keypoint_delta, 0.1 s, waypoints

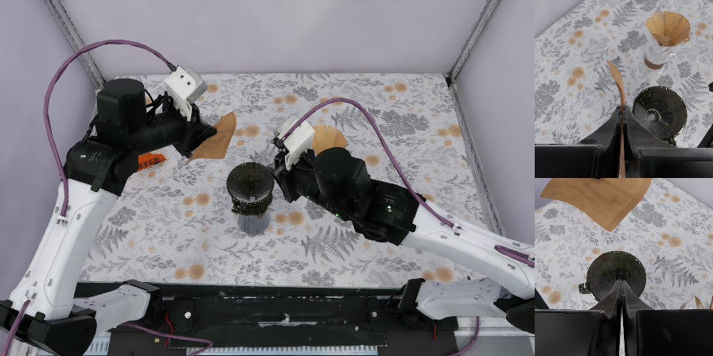R -5 628 375, -70 27 66, 69 -1 73, 0. L -121 592 444, 71 36 60, 65 -1 -76, 1. Camera 953, -2 87 49, 100 2 0

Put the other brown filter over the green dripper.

R501500500499502500499502500 L543472471490497514495496506
